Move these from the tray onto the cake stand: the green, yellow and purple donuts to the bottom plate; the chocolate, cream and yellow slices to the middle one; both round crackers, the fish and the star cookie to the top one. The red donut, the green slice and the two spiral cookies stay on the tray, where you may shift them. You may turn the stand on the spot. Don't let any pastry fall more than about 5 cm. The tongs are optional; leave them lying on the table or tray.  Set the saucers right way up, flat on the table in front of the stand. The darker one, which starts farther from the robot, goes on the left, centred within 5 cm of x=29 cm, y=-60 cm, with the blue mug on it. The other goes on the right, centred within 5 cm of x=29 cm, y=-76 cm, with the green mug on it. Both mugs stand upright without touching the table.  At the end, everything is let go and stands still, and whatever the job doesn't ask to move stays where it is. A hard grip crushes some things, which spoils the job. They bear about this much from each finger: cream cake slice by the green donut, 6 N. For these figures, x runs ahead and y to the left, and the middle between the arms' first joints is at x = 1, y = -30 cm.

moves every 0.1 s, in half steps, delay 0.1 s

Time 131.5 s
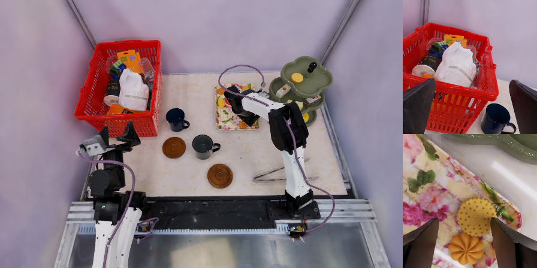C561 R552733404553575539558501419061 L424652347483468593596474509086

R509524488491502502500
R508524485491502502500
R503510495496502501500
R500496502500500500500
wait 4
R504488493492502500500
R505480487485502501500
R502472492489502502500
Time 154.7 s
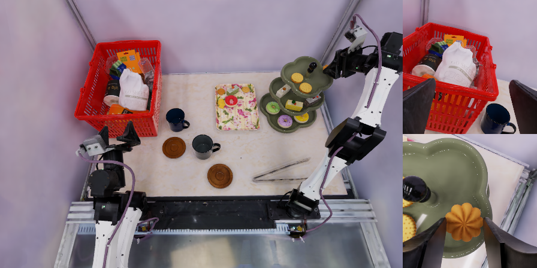C561 R616661415462550578590501543043 L424652347483468593596474509086

R483486492503494505500
R487488493501494504500
R491490494
R493492496
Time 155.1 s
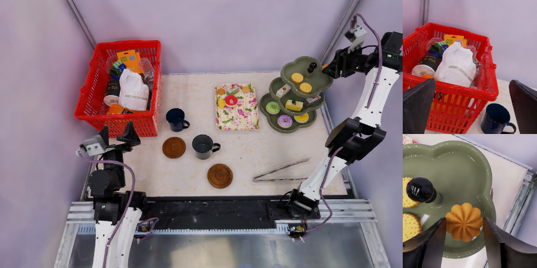C561 R614660415459549577589502546043 L424652347483468593596474509086

hold
R500506500
R502506500
R502506500
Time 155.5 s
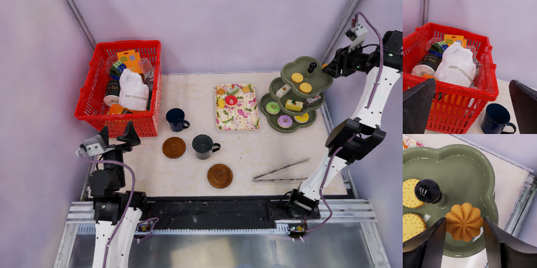C561 R613659414458548577589503546043 L424652347483468593596474509086

R502506500
R502504500
R502504500
R502504500
R502504500
R502504500
R503508511502502499500
R505510522507502496500
R500526533507502496500
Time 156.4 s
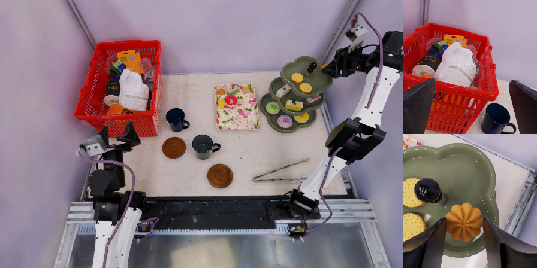C561 R613661415458549576589504546043 L424652347483468593596474509086

R494532542510500494500
R487532538510500494500
R487530530510500494500
R483518519507502496500
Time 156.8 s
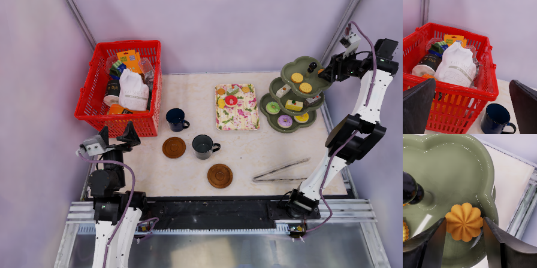C561 R614672418457550575588506547043 L424652347483468593596474509086

R484502508505502495500
R487498503
R487498503
R487498501
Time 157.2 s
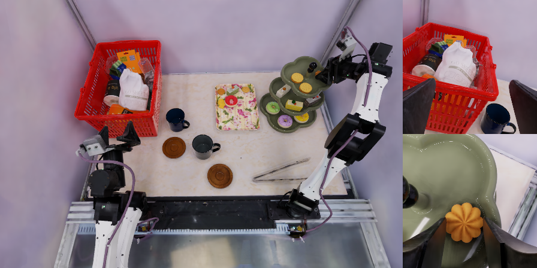C561 R614673419457548577588503547043 L424652347483468593596474509086

R487498501
R487498501
R487498501
R488498499
R488498497
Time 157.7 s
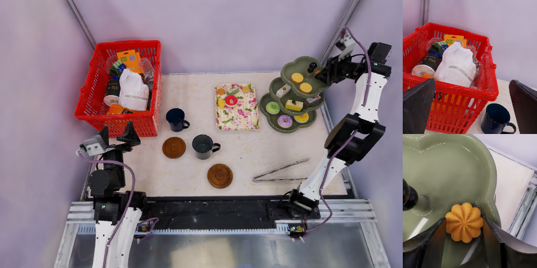C561 R613673420458548577588501547043 L424652347483468593596474509086

R493498496
R495498495
R497498495
R497498495
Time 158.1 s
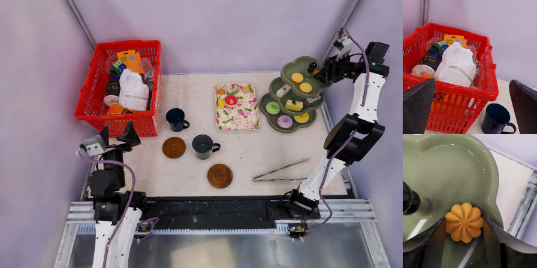C561 R612673420459549577589501546043 L424652347483468593596474509086

R497498495
R497498495
R497498495
R497498495
R497498495
hold
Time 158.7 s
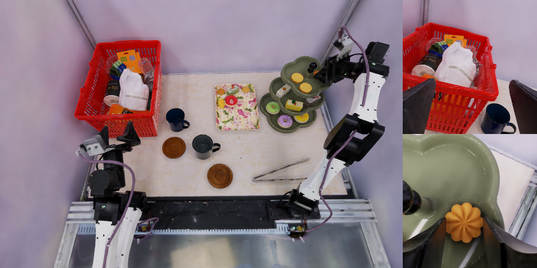C561 R612673419459549577589502546043 L424652347483468593596474509086

hold
hold
hold
hold
R500498502502500500514
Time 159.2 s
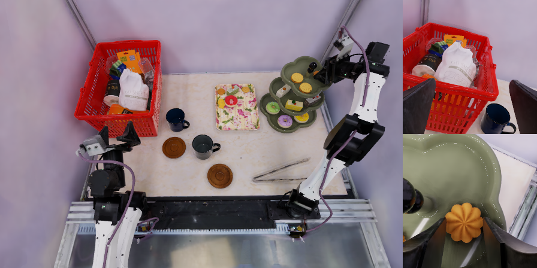C561 R612673419459549577589503546043 L424652347483468593596474509086

R500498502502500500511
R501498502502500500509
R503500503
R503500503
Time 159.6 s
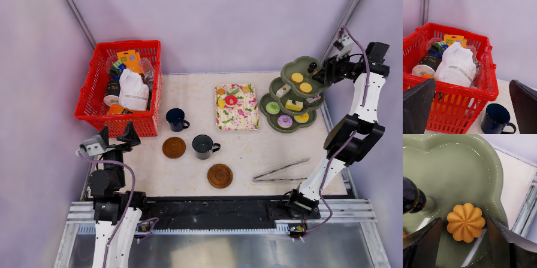C561 R612673419458549576589504546054 L424652347483468593596474509086

R503500503
R503500503
R503498503
R499492496498498501500
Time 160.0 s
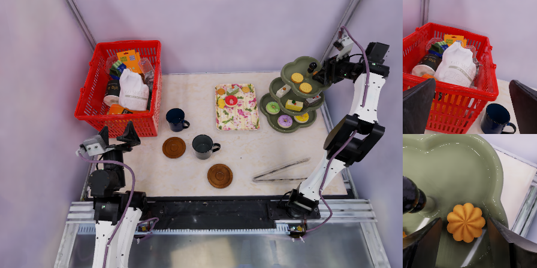C561 R612673419458549577589503546054 L424652347483468593596474509086

R493484486493498504500
R501454471495496505500
R510426461499496504500
R510418459506496499500
R515432456507498498500
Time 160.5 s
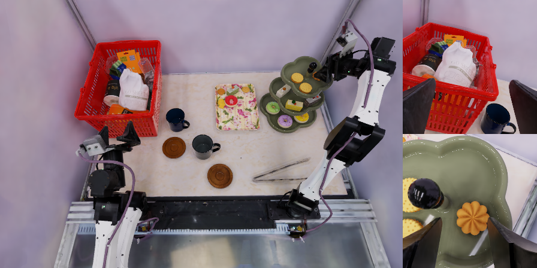C561 R611662415457548577588504547054 L424652347483468593596474509086

R476470447503496495500
R437472439504494491500
R389474425505490489500
R367466428510488484500
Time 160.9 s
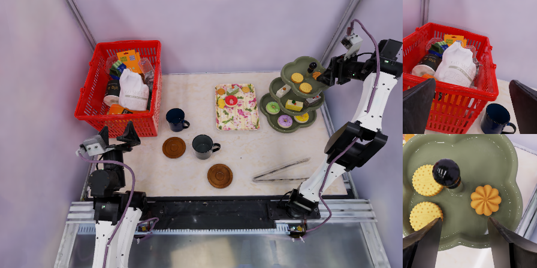C561 R604663404455552573588509547054 L424652347483468593596474509086

R354484450510484484500
R357506469508482485500
R363534505506478485500
R364554533503474486500
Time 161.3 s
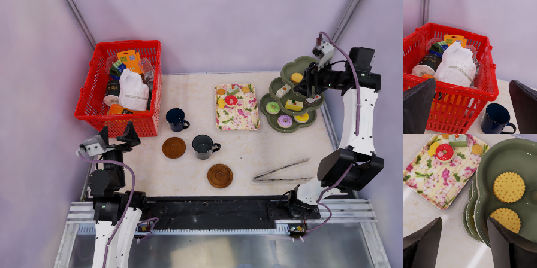C561 R576663393447553566579505560054 L424652347483468593596474509086

R372570561503470486500
R378578579505468487500
R387594600503466488500
R391606607501464488500
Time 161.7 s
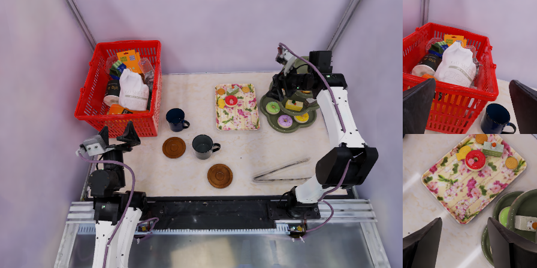C561 R553675398436557552565505575054 L424652347483468593596474509086

R395602610503464486500
R396588613510462486500
R400586607514462487500
R405596602512464486500
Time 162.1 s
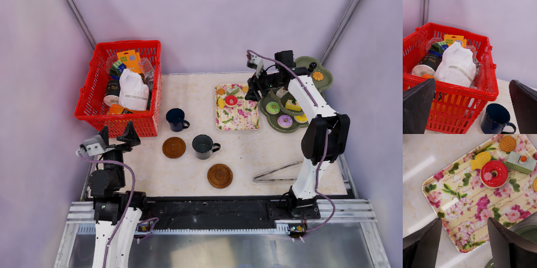C561 R536693412430562535550508586054 L424652347483468593596474509086

R416614591508468485500
R424626582506470485500
R441620566503476486500
R454606555503482486500
